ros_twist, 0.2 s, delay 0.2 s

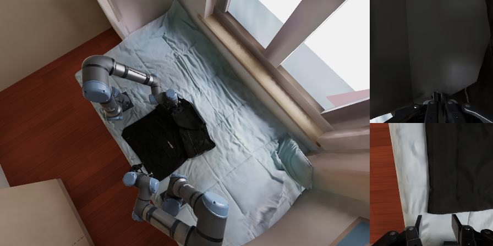R -81 -228 150, 1 -18 -98, 100 3 1, 49. L 378 168 81, 0 0 -100, -100 -2 0, 8. Camera 247 -220 1318, 11 18 -98, 86 -52 0

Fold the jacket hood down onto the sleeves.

right_twist: {linear: {x: -0.002, y: -0.001, z: 0.000}, angular: {x: 0.00, y: 0.00, z: 0.00}}
right_gripper: {position: 0.050}
left_twist: {linear: {x: -0.002, y: 0.000, z: -0.001}, angular: {x: 0.00, y: 0.00, z: 0.00}}
left_gripper: {position: 0.000}
